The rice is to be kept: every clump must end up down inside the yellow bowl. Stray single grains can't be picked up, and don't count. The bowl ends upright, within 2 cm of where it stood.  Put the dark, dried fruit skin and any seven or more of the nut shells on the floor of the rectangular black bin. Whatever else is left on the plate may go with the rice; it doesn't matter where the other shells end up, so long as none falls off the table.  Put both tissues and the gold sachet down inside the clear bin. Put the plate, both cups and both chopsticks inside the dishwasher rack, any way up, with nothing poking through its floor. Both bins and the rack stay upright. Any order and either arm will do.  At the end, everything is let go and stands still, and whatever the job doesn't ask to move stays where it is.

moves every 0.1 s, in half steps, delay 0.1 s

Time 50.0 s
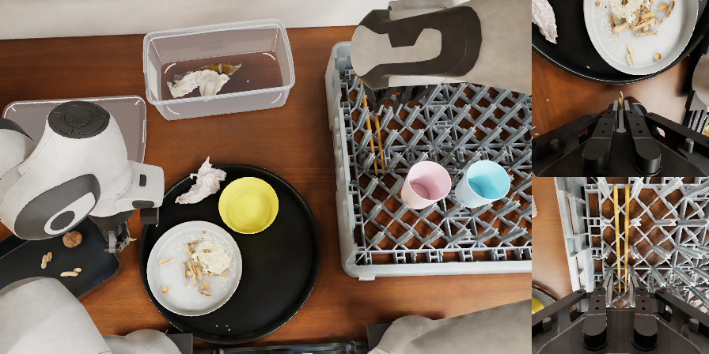C569 R557688359500600491600500503026e565554270 L429701298491598480510481402005e391575220

L380504467512500484494
L385502459513500486494
L400502449512500488494
L413502442510500487494
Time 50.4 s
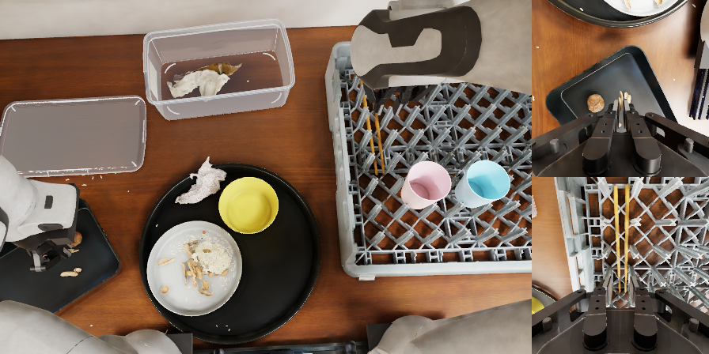C569 R557688359500600491600500503026e565554270 L403701291503599489510489401005e400585192

L441518454506502490494
L460534470504502493494
L484562491
L493578500
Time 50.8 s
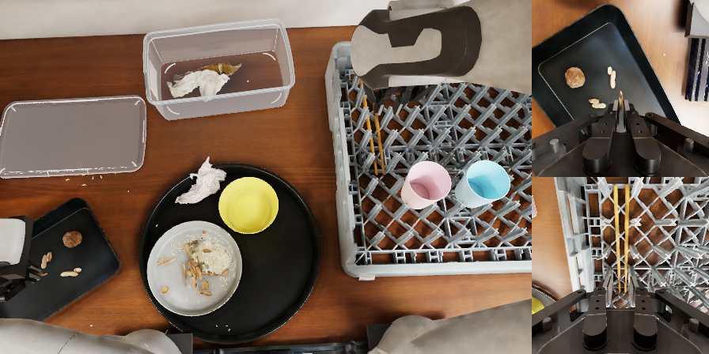C569 R557688359500600491600500503026e565554270 L392706282510599494509493401005e408590181

L498568503
L497548505
L495520501499498502516
L498508499500498500516
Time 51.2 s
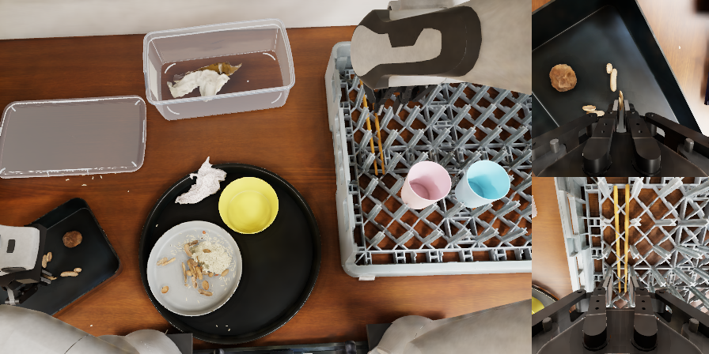C569 R557688359500600491600500503026e565554270 L392717282509599493508492401006e399592186

L499500502500500500515
L500500500500500500506
L498486499
L498472499
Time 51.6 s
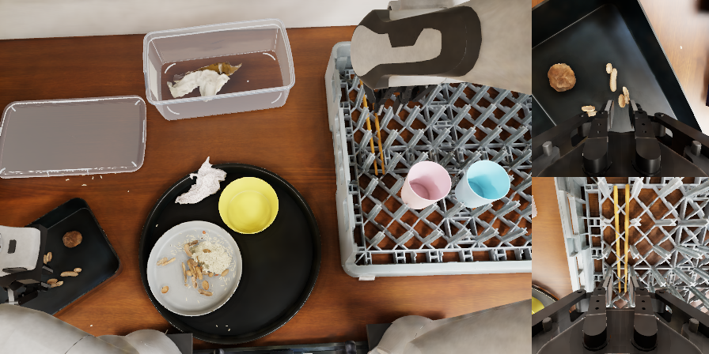C569 R557688359500600491600500503026e565554270 L392717282510599493509492401022e400592186

L497448498
L498434496
L487430495
L478438494
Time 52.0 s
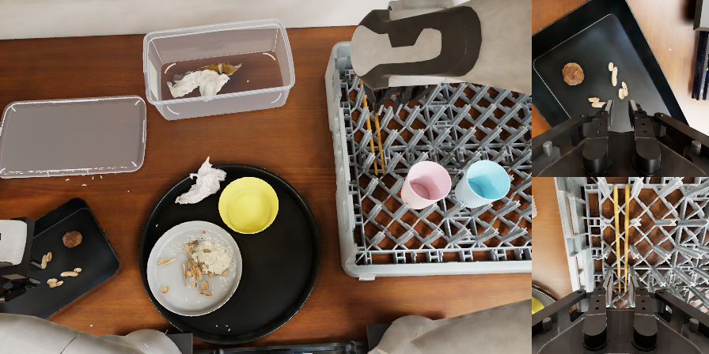C569 R557688359500600491600500503026e565554270 L390706282509599493509492401021e406589183

L479458497
L483472497
L496490500
L498496499
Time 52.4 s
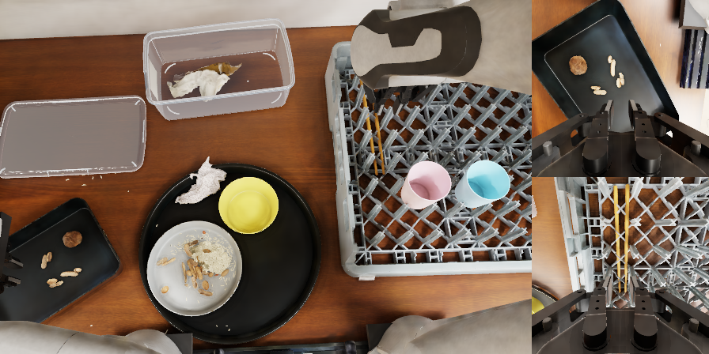C569 R557688359500600491600500503026e565554270 L387698281509599493509492401021e412588180

hold
hold
L515502514496490502500
L531502527494478503500
L560502549488462509510
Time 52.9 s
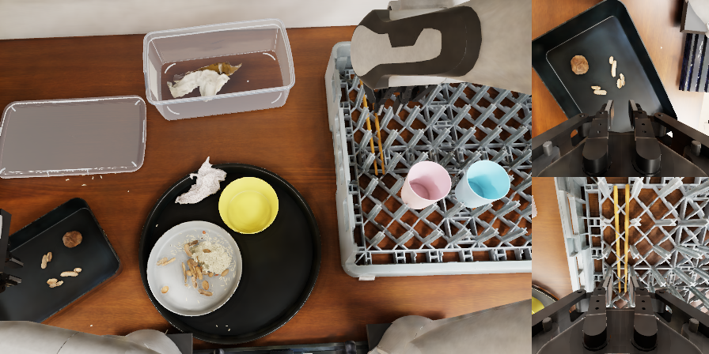C569 R557688359500600491600500503026e565554270 L388698283509599492515491401021e410587182

L576504560485450514510
L601504557483440518515
L615506549483434520508
L626504527484430523514
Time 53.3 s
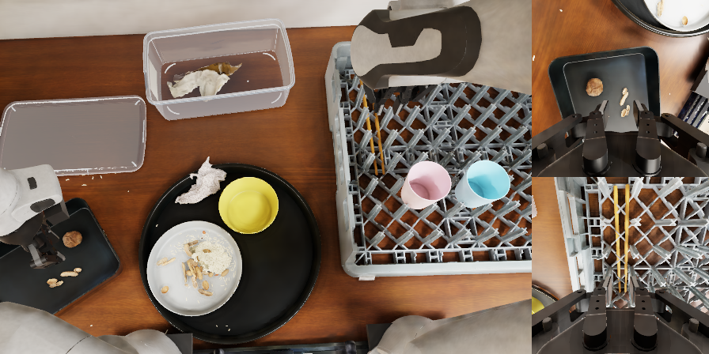C569 R557688359500600491600500503026e565554270 L406699293504599484552484416036e401577199

L637506515483428525508e499436629
L645504497484430528511e514438626
L648504484486432529506e529442628
L646504467487436530500e541450612
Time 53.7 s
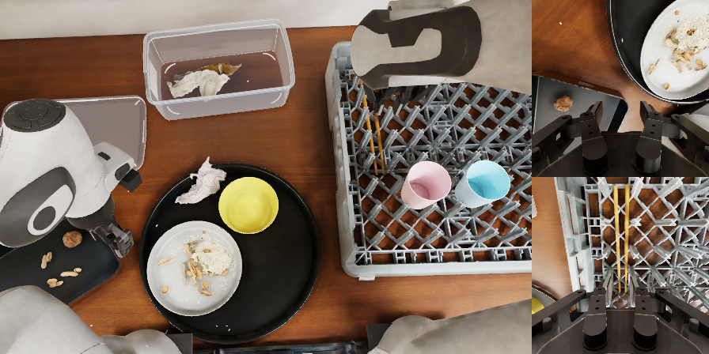C569 R557688359500600491600500503026e565554270 L431700294498597474587489451052e401566222

L640504459490442529500e551456604
L614504460494456522500
L593502464497466517500
L560502472498474511500
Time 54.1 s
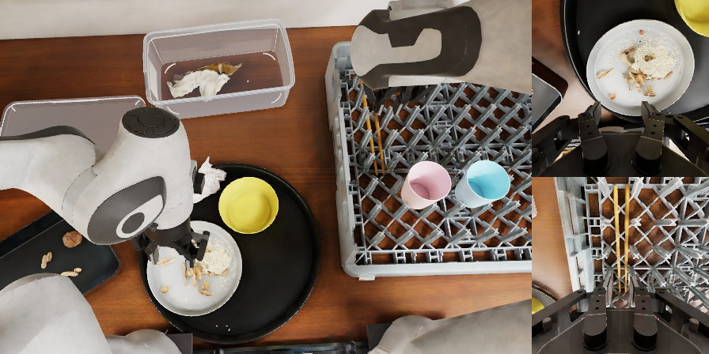C569 R557688359500600491600500503026e565554270 L458700286492594466599504488053e409558240

L543502481499484509500
L517502494500492504500
L504500500
hold
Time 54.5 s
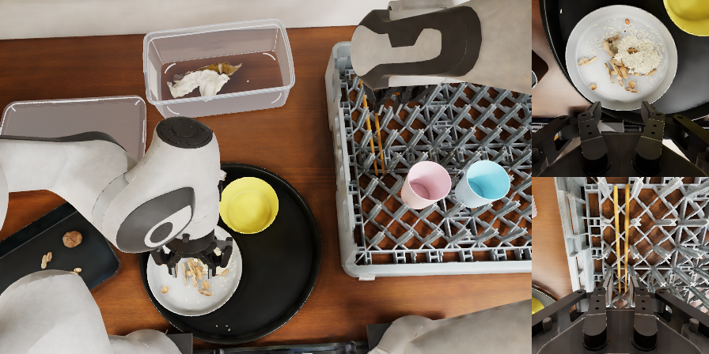C569 R557688359500600491600500503026e565554270 L465701282491593464600509498053e413557245

hold
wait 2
L499518502502500497500
L498538503504498493500
L498564496506498490500
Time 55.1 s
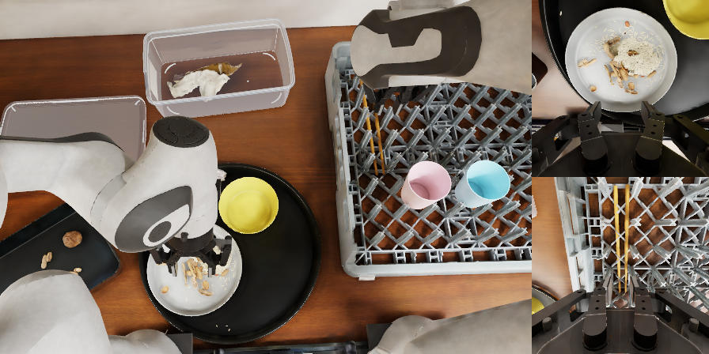C569 R557688359500600491600500503026e565554270 L465702283493593465600507499053e412557247

L499576490506498490500
L500566488505498491500e476530585
L497558489505498496500e516512576
L500538493
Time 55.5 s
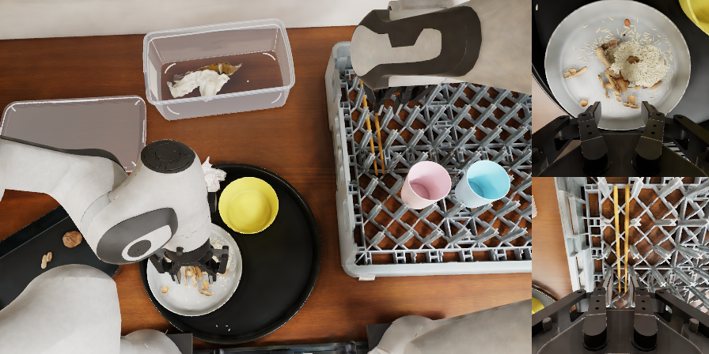C569 R557688359500600491600500503026e565554270 L465714281499595467600501500053e407562260

L501522498504500500500
L499514502505500499500e486512513
L498510499506500497500e461522503
L501502498504498498489
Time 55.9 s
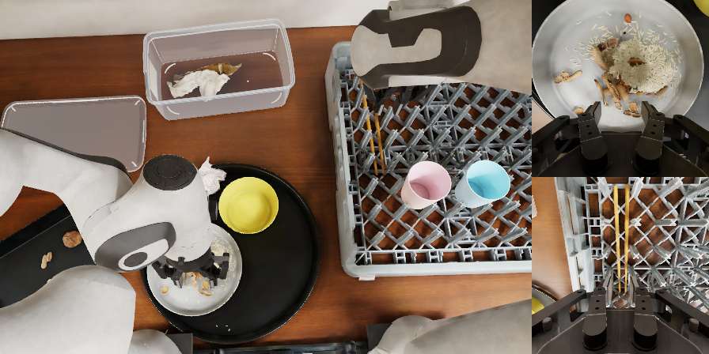C569 R557688359500600491600500503026e565554270 L465719280499596470600501499053e409563267

L499498502503498499489
L500496504502500501480
L502498501500500500488
L499498502500500500480
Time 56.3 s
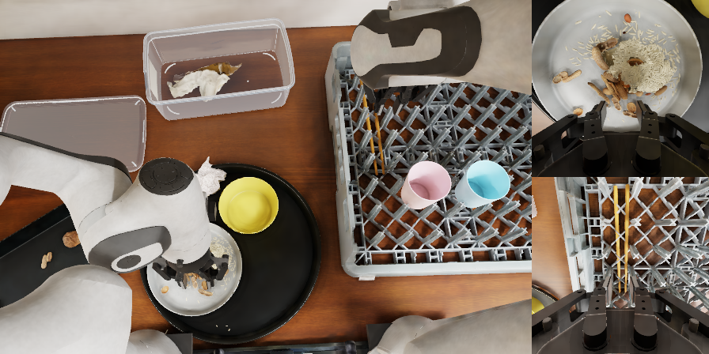C569 R557688359500600491600500503026e565554270 L465719280500596472600500500036e404566266

L499498502500500500488
L499498502500500500480
L500498500500500500487
L500500500500500500484e479512497
